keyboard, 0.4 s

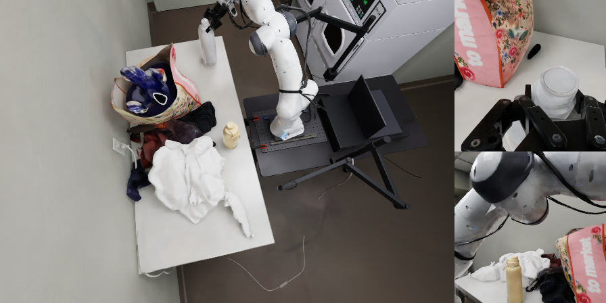R -137 924 1095, -73 51 -45, -53 -1 85, 56. Camera 1196, 0 95 30, 100 0 0

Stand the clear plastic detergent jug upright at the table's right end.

> f5 x40
